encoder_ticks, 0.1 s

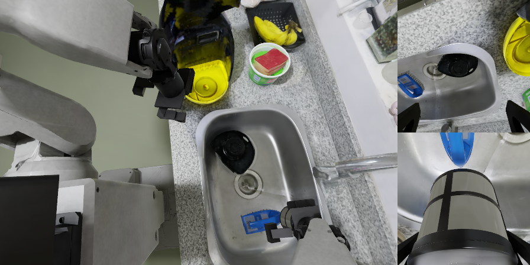R joints 36 -171 -26 111 -7 14 28, 570 -66 238, 33 0 -94, -2 100 -1, 84. L joints 20 171 -18 -150 -41 -30 -17, 274 284 354, 25 -8 -97, 32 95 0, 89. Torso joints -446. Base. Camera 284 56 840, 4 29 -96, 99 -12 0
2460,101,1756,3311,1973,2203,2364,84,2278,3995,1848,340,1583,1707,1857,89,-446,0,0,2048

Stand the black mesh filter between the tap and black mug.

2468,110,1770,3243,1992,2259,2356,44,2278,3995,1848,340,1583,1707,1857,89,-446,0,0,2048
